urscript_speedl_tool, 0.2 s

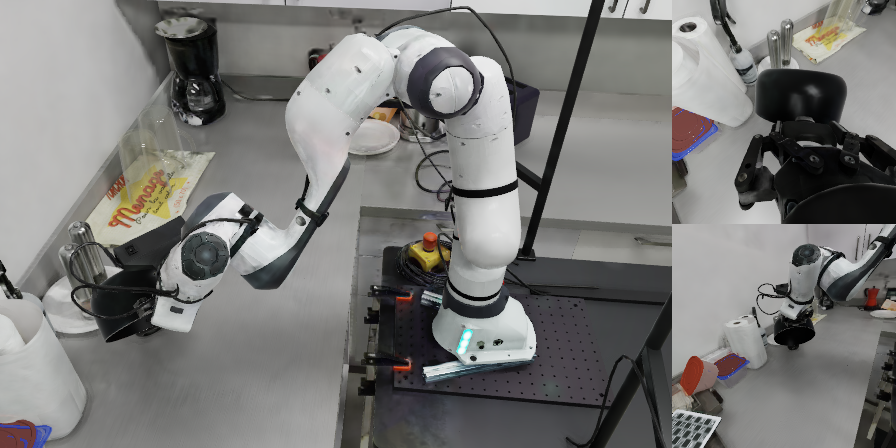R -328 837 782, -42 77 49, 75 -1 67, 83. Camera 1108, 0 64 77, 100 0 0

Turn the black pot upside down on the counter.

speedl(in_tool([-0.068, -0.009, 0.007, -0.01, -0.01, -0.28]), a=5)
rq_move(131)
